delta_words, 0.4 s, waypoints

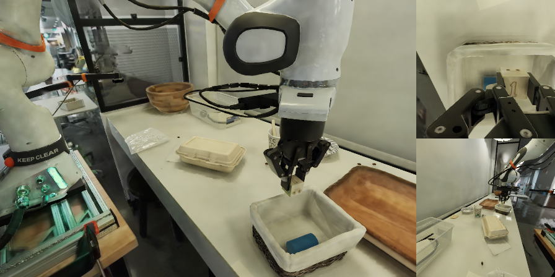R 164 286 341, 1 100 0, 95 -1 32, 31. Camera 430, -2 45 89, 100 5 0

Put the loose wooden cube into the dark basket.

R right 8 down 55 near 16 ccw 3 tipleft 1 close 31
